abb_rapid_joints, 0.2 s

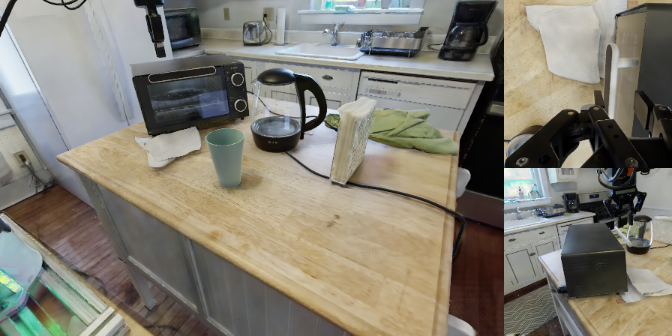R joints -4 7 16 -106 -7 107 50, 559 99 267, -6 -10 -99, 56 82 -12, 36. Camera 18 -556 391, 70 46 -55, 53 -85 -4
MoveAbsJ [-3.8,6.9,16.5,-106.2,-7.1,107.1,49.8], vmax, fine, tool0;
g_MoveTo 36.3;

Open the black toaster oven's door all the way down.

MoveAbsJ [-3.4,7.9,16.6,-104.1,-8.0,104.8,51.0], vmax, fine, tool0;
g_MoveTo 36.4;
